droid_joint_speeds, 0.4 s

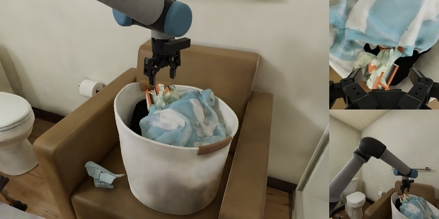R joints -209 -55 85 -119 -90 90, 662 -212 93, -1 1 -100, -88 48 1, 85. Camera -34 -466 467, 78 28 -56, 33 -94 0

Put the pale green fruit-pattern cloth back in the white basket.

[0.00, -0.06, -0.06, 0.12, 0.00, 0.00, 0.00]
